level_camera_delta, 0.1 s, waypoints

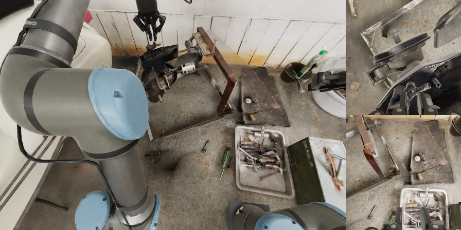R 376 332 259, 6 88 47, 99 0 -12, 26. L -112 391 618, 0 100 0, 98 0 -18, 16. Camera 943, -5 87 49, 100 6 0

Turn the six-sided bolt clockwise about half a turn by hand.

R500500500500500500501 L500517503500500500499
